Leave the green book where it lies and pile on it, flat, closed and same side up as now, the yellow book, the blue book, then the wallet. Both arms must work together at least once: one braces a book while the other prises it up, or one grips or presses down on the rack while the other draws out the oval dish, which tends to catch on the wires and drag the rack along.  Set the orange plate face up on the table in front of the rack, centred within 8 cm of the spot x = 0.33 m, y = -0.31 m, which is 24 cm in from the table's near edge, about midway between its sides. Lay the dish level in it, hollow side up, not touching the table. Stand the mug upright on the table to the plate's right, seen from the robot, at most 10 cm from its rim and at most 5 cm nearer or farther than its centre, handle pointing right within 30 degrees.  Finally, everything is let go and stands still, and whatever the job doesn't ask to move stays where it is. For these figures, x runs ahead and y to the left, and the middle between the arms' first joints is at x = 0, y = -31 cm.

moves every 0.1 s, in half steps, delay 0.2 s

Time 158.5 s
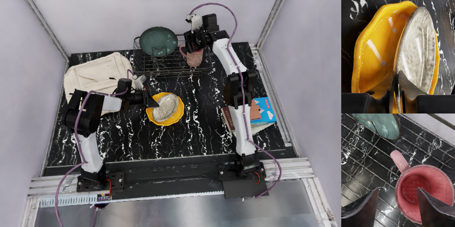C561 R518694456449559563579503561054 L477726389579549537560427467007

R491456504514496503500 L495512485493500496514
R494464499510498502500 L495514485492500498513
R496470497506498501500 L493518484492500500500
R499480496 L493520486491500502500
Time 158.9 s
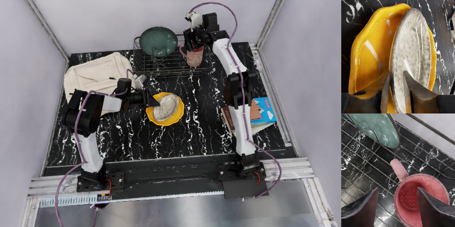C561 R517691458447555565577500563054 L477725390581546537558426465020

R500494498 L494518489493500503500
L494518491493498505500
R502504500 L496518491493498505500
R502504500 L495518493493498505500
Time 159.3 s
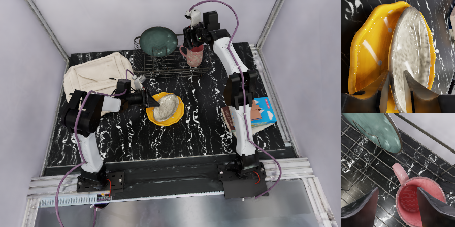C561 R516687458446552566577499564054 L477725389581546536557425466020

R502504500 L484508497493498505500
R502506500 L475498503493498505500
R502508498 L466482507493498505500
R502512498 L461468512495498505500
R502514498 L459442518498498508500
R502512500 L463416521505498507500
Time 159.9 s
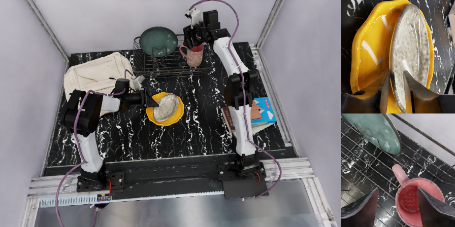C561 R516686458446552566577499564054 L475725388582546534556424468020

R502510500 L479418520509500504500
R502510502 L492426519514502501500
R502508502 L501444516516504501500
R502508502 L503456517514504501500
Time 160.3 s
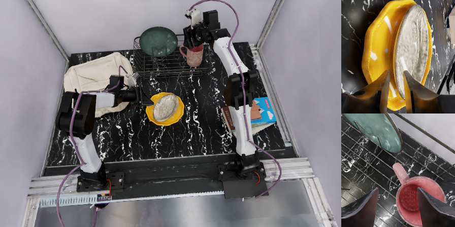C561 R516686458446553566577499564054 L469721389580550533559424474020

R502508502 L504456519516504499500
R502508502 L503454523518504500500
R500508502 L504456521518502500500
R502508502 L503464515515502499500
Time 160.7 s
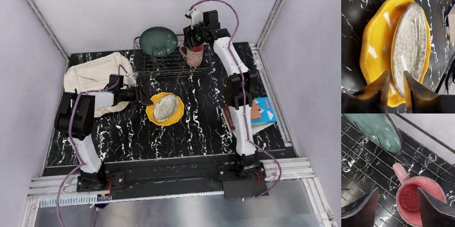C561 R516686458446553566577499564054 L469720389580551532560424474020

R500508502 L503478507508502500500
R502508502 L502494502
R500506502 L500504498
R500504502 L501508496
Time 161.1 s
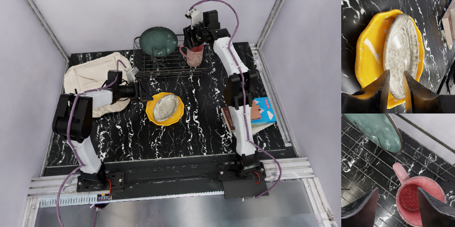C561 R516687458446553565577499564054 L469713392580548536559426467020

L501508496
L500508498
L500508498
R500496500 L500506498
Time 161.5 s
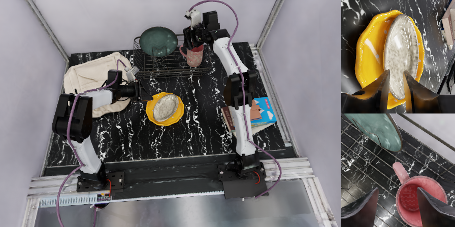C561 R516688458446553565577500564054 L469714392580548536559426467020

R500496500 L500506498
R500496500 L500506498
R500496500 L500506498
R500496500 L500506498
R500496500 L500506498
R500496500 L500506498
R500496500 L500506498
L500506500
R500496500 L500506498
L500504500
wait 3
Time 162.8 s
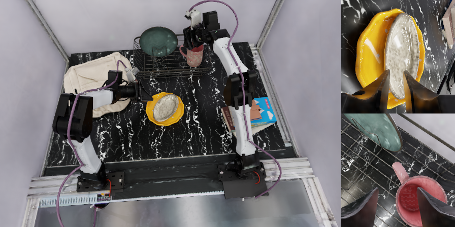C561 R516688458446553565577499564054 L469714391580549535559426468020

R498508498502492500500 L457490483512492511509
R495518495502486498500 L413478465524484523509
R493530492500478498500 L372466449533478538515
R492536488500472498500 L350446454541476547509
R492540488500470500500 L347446460544478554516
R494552489498470500500 L347468450533478558510
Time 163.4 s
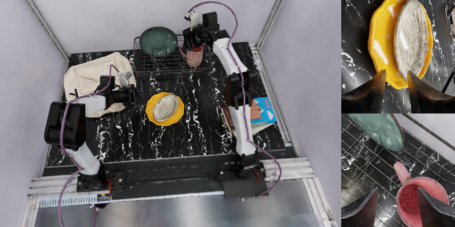C561 R515689457444553563574498567054 L458712385574552543566433467034

R500564492496472499500 L344490437522480562516
R505574495494476499500 L343496430513480564509
R507578495494478499500 L343494428509482565511
R508576493494478499500 L346494425504484566505
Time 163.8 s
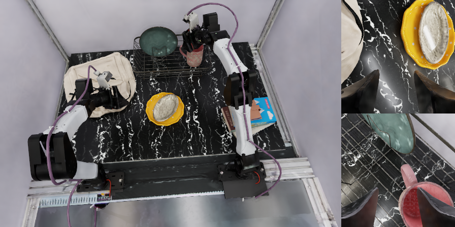C561 R513691456436551557565497576054 L434701378553557563585461464055

R508572493494478499500 L350494424499488565500
R508568493496478499500 L354492424495490564500
R505558495494484499500 L399492446494494548500
R505544495494488501500 L441492467497498534500
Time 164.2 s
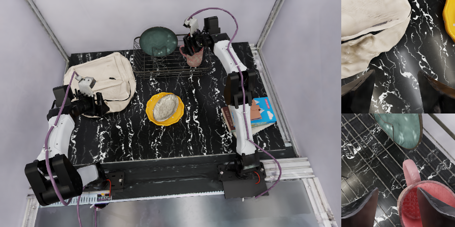C561 R514697456433552552560497580054 L415699370533564569594484470060

R503534495494492501500 L475496483498502520500
R504528493496492501500 L486496491499500514500
R505524495496494501500 L487492493499498512500
R505524495496494501500 L489492496500498510500
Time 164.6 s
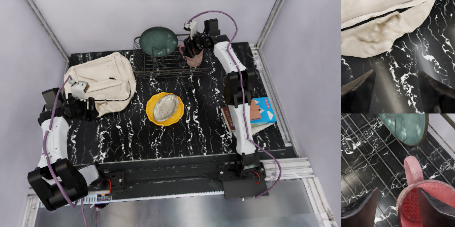C561 R514700456431553550557497582054 L406698365524569568596496471060

R505524495496496501500 L488490498500498508500
R505524495494496501500 L492490500
R503520495 L496494501
R499514496
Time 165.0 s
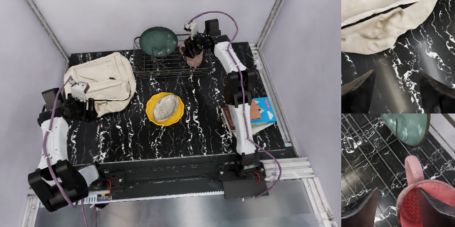C561 R514701456430552548555497583054 L405698365521571568596500471060

R499504496
R499494496
R498490498
R498490498
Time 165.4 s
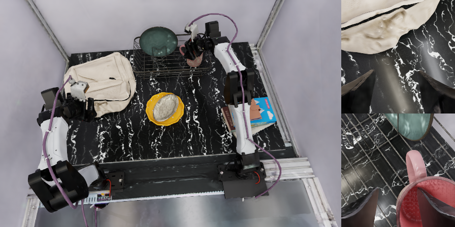C561 R515704456429553546554499584054 L404697365519571568596501472060

R498488500
R498488502
R498488502
R500488502
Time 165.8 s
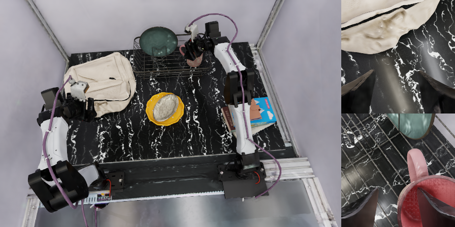C561 R515705455429554546554500584054 L404697365519571568596501472060

R498492502
R500494502
R500494502
R500494502
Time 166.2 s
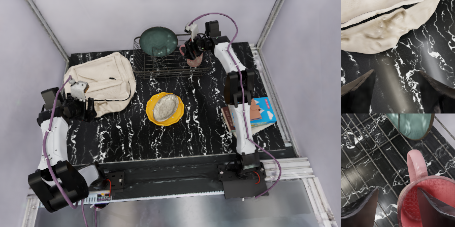C561 R515704455429554546554500584054 L404697365519571568596501472060

R498496502
R498498500
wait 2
R502500500500502500460
R502500500500502500460
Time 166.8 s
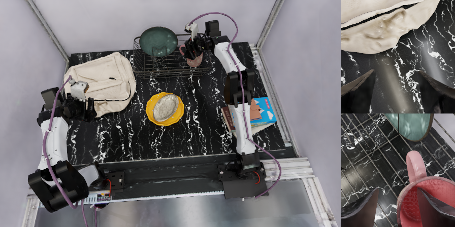C561 R515703455429553546554499584054 L404697365519571568596501472060

R502500500500502500460
R500500498500502500484
R500500498500500500486
R500502498500500500486
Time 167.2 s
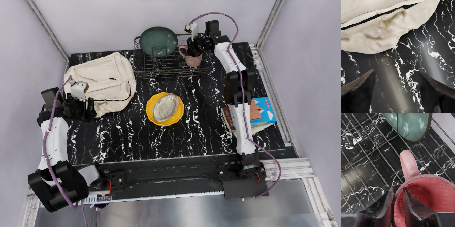C561 R515703456429553547554499584015 L404697365519571568596501472060

R502502498500500500486
hold
hold
hold
hold
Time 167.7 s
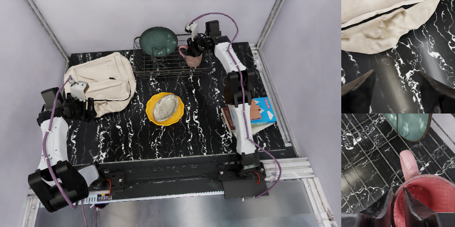C561 R515703456429553547554498584015 L404697365519571568596501472060

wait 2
R502486502498504500490
R503470507498508500490
R503448513500520500490
R504426519500530502490
R502400527508542502490
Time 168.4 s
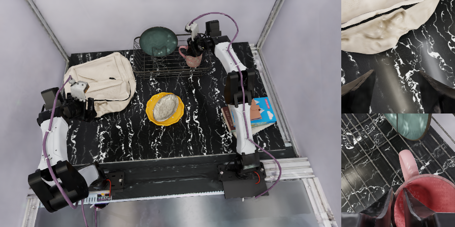C561 R516703455430554547556500583014 L404697365520571568596501471060

R499372526512552502490
R494348517516560503490
R497316505522566505490
R503292495525570505490
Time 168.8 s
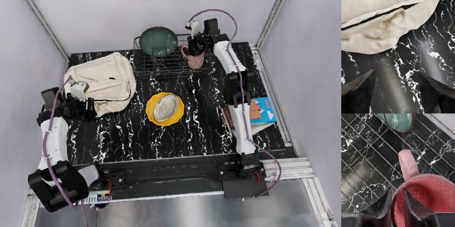C561 R517703456441561554570505571014 L404697365520571568596501471060

R511282488529572506489
R521296476528574504489
R527318467524576503489
R527356479523560505490
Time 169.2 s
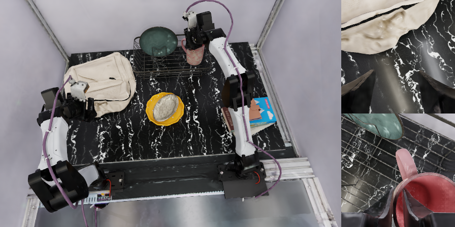C561 R515684451463561570589502546012 L404697365520571568596501471060

R524380495523542505490
R523398507525526505490
R520408512525518505490
R515410515525514505490
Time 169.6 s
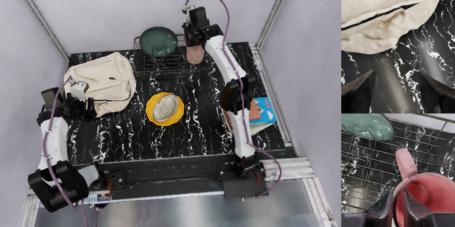C561 R516677446477563575596500529012 L404697365520571568596501471060

R513408515527512506490
R509410514525508505490
R506418511523506505490
R501434513519502506490
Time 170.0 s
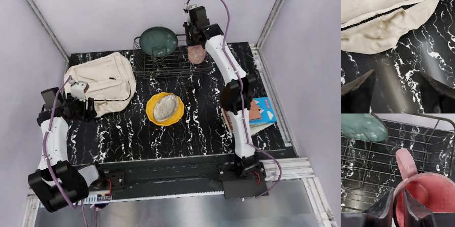C561 R518674447482561577597499523012 L404697365520571568596501471060

R498466508511500504490
R496496507
R494520507
R495528505
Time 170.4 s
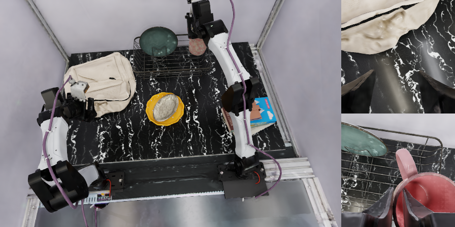C561 R518663448482552583598499521012 L404697365520571568596501471060

R495528503
R495526503
R495526503
R495528503
R495526503
R495526503
R497520504
R497520504
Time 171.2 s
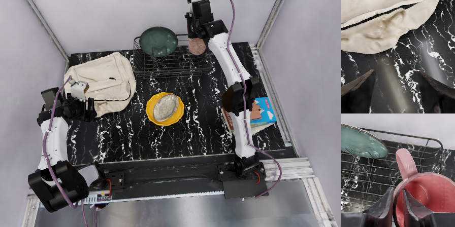C561 R518663448481552584598500522012 L404698365520571568596501471060

R500518502
R500510500
hold
R500496498
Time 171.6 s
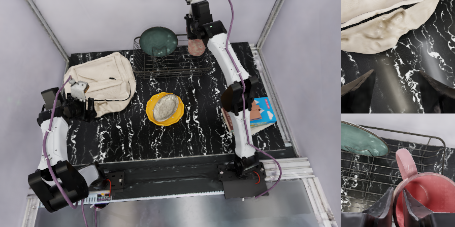C561 R517666448481554582597500522012 L404698365520571568596501471060

R500496498
R500494498
R500494500
R500494500
R502494500
R502494500
R500494500
R500494500
R509486469500522498490
R519478441500544498490
R532488407499566496490
R532480378503574496490
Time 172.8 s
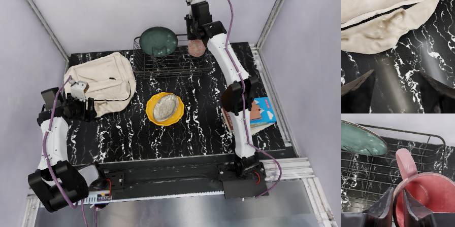C561 R519669447487555582599499516012 L404698365520571568596501471060

R541478363507580497490
R556486360511586496490
R572512362508592493490
R581542358502594490490
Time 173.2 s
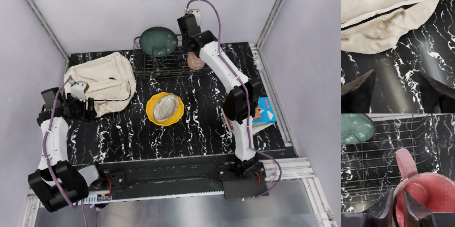C561 R517670429512557582599499487012 L404698365520571568596501471060

R581574360497592485490
R581596356494590482490
R583612368493584476490
R583628385492578472490
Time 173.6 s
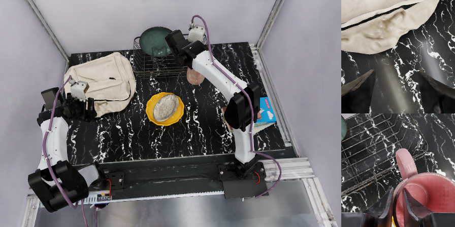C561 R520678412539558571587503450012 L404698365520571568596501471060

R582626413489564467490
R581606433487552465490
R576568451491542465490
R570544459493536466490
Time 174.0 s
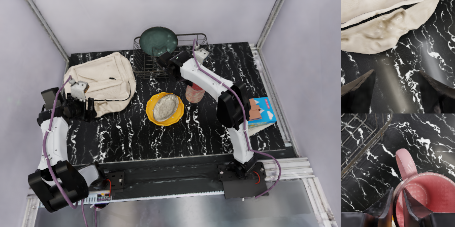C561 R523697402558562553566502425012 L404698365520571568596501471060

R567526463491526465490
R562512466489518465490
R558498465487510467490
R558490467485504466490
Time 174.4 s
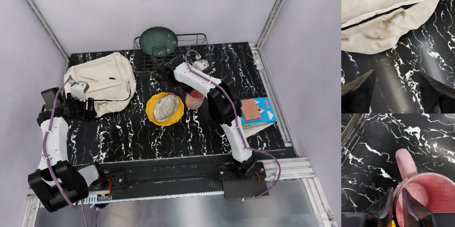C561 R524706401565561545555504416012 L404698365520571568596501471060

R556492467483502466490
R556498467483502466490
R556504467483500466490
R556510469481500465490
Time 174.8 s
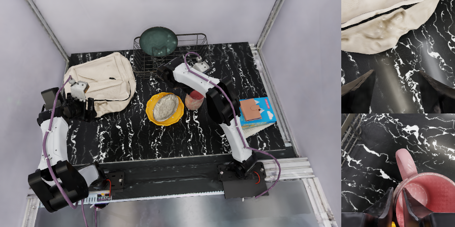C561 R524707400566561544552506415012 L404698365520571568596501471060

R556514469481500465490
R556518469481500465490
R556518469481500465490
R556518469481500465490
R556518469481500465529
R556518469481500465529
R552516468480500467526
R541506470483500474500
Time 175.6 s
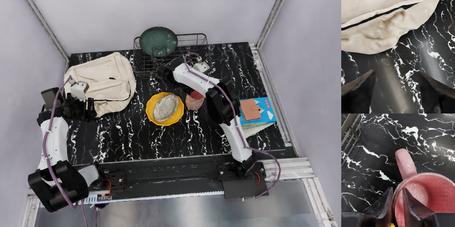C561 R526708400568559544552505414026 L404698365520571568596501471060

R530494472485500483500
R524492472484500487500
R519492475484500490500
R515492479487500493500
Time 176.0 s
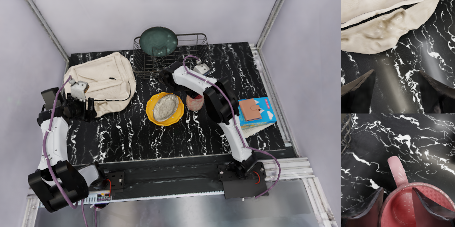C561 R529710399573554543552498414040 L404698365520571568596501471060

R510494484491500496500
R502480490494496499500
R497466493496492501500
R491444496498482502500
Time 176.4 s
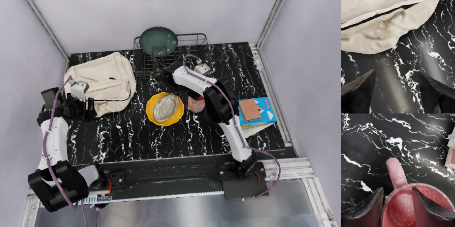C561 R532709397575552540551492415040 L404698365520571568596501471060

R486422499499474504500
R477410501502462509500
R468406506503452515500
R460430504495440522500
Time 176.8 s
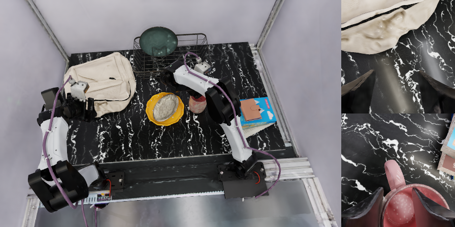C561 R533705396574553542556486418040 L404698365520571568596501471060

R448454505488430526500
R436480505479422532500
R427490507474418537500
R420492510473416541505
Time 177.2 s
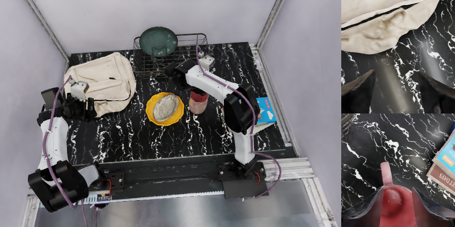C561 R534695392561559553574483435040 L404698365520571568596501471060

R422488512473416543505
R422484510474414544505
R419480506474412546500
R427480509486432538500
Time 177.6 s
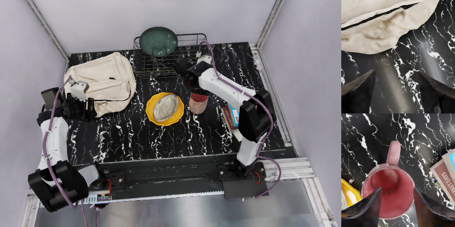C561 R530697389534577554592483466044 L404698365520571568596501471060

R434476513497452532500
R441474518509468526500
R448470524515480524500
R453468527518486522500
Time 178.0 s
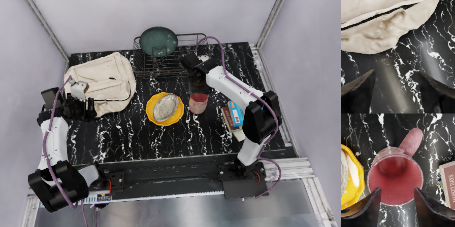C561 R527698386512588546599489494045 L404698365520571568596501471060

R457466530518488520500
R461468529518490520500
R468474526515494515500
R477482524514498511500
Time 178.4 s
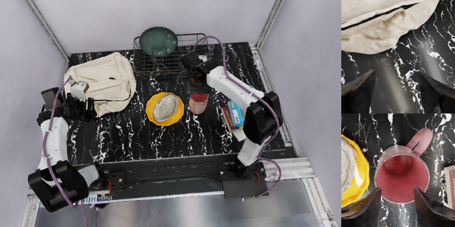C561 R525697387507588547600493498045 L404698365520571568596501471060

R484492519509500506500
R491496514505502503500
R496498507
hold
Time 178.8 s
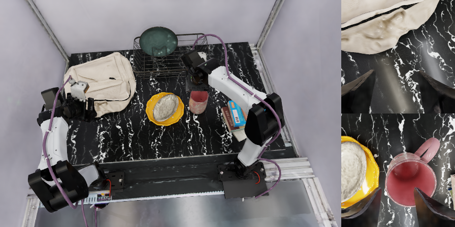C561 R522694390501585552600499500045 L404698365520571568596501471060

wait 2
R492514498500496500500
R482528496500492500500
R475542493500490500500
R472556486498486498500
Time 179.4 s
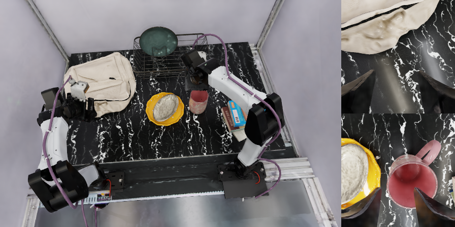C561 R521694390500585553600500500045 L404698365520571568596501471060

R478560487496488497500
R485562493496490497500
R492564498498494498500
R495568497496496497500
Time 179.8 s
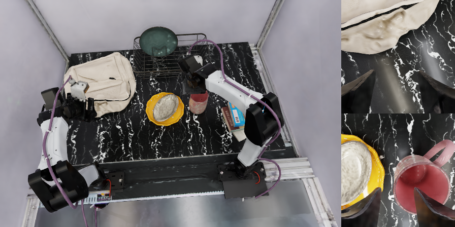C561 R518700389498584554600500504045 L404698365520571568596501471060

R495560495496496497500
R495546497
R495532497
R495524495
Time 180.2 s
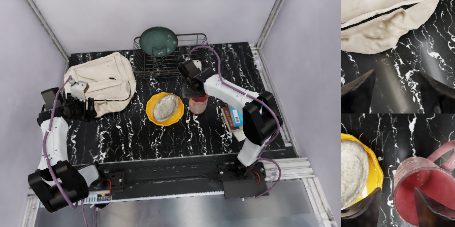C561 R518706389498584554600500504045 L404698365520571568596501471060

R498524491495496497500
R500526490495496497500
R501524488495496497460
R502518492495496497460
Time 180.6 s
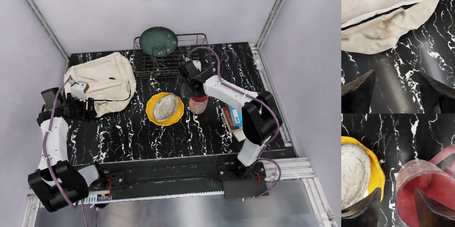C561 R517707390497584555600501504045 L404698365520571568596501471060

R499506496498498498468
R500500500500500498495
R502500500500500498495
R502500500500500498495
